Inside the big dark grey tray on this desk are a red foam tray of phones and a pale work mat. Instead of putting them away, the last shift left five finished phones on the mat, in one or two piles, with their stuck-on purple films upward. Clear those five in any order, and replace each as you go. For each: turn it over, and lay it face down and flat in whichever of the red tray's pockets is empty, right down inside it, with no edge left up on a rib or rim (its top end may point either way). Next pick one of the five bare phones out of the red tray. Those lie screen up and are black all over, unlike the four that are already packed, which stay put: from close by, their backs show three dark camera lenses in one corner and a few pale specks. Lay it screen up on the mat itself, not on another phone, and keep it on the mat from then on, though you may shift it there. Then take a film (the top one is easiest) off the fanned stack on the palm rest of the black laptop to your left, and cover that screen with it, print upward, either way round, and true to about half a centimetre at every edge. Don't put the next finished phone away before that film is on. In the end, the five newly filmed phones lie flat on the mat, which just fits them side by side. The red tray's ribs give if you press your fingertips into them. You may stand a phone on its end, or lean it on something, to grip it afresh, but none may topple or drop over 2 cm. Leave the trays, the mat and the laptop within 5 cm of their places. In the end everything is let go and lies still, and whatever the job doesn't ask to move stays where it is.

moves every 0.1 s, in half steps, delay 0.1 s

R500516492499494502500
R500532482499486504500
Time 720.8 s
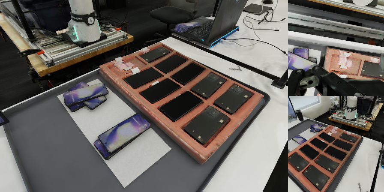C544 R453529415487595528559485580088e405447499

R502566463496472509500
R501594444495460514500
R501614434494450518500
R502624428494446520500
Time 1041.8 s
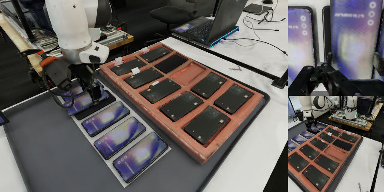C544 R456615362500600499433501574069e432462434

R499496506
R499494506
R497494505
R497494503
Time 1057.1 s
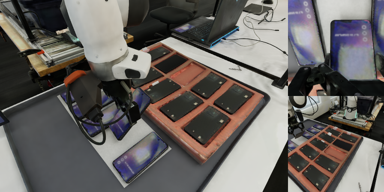C544 R493602333518598506445505583075e437477420

R523484501527512450490
R523488495527512448490
R524488490527512448490
R526488488527514448490
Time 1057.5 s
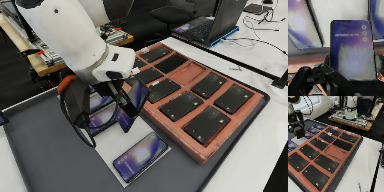C544 R496599337539590520449503586075e429479418

R527486485526514447490
R527484485526516447490
R525484484525516449490
R523486482525516451490
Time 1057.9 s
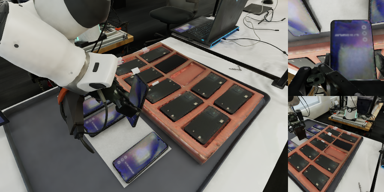C544 R499597340559575530454501589075e421484414

R520496479519514459490
R515506476515512466490
R512512474510510473490
R510514473506510480490
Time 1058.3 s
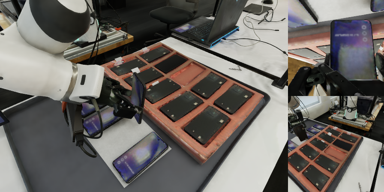C544 R501597341570562535457498590075e416491411

R508516471503508485490
R504516472501508487490
R502512473500508490490
R500506473500508492490
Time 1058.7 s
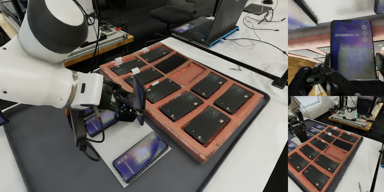C544 R502600341572560535457498590075e415494410

R500502473500508492490
R497500472498508492490
R498500474498508492490
R498500474500508492490
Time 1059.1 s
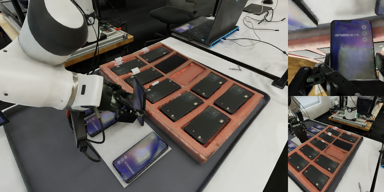C544 R502599340573559535458499591075e415495410

R497504478501506494490
R496506482499504496490
R496506491
R500502498
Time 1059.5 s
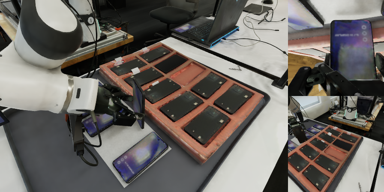C544 R502600338575557533460500592075e415496409

hold
hold
hold
hold
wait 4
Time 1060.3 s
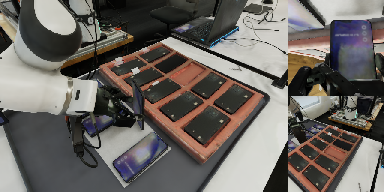C544 R502600337576557533460500592075e415497409

hold
hold
R496500501
R497502503
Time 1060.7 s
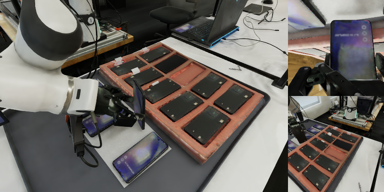C544 R502600337575557532460501592075e415496409

R497504503
R497504503
R499502502
hold
hold
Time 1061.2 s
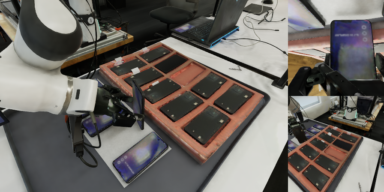C544 R502600338575557533460500592075e415496409

hold
R500504502
R499508502
R499512502
R500516502
R500518500
R502518500
R503516497
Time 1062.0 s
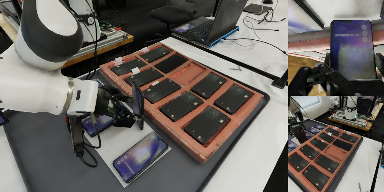C544 R501601338575558533460500592075e415496409

R503514497
R505512497
R505512497
R505512497
R505512497
R505510495
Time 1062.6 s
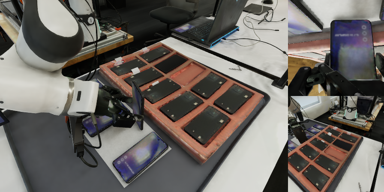C544 R501602338574558533460499591075e415497409

R503508495
R502504491
R502504491
R502504491
R502504491
R502504491
R503504493
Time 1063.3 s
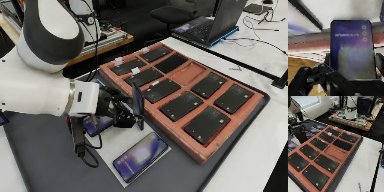C544 R502602338575557533459500591075e415497409

R501504496
R501504496
R499504496
R500504498
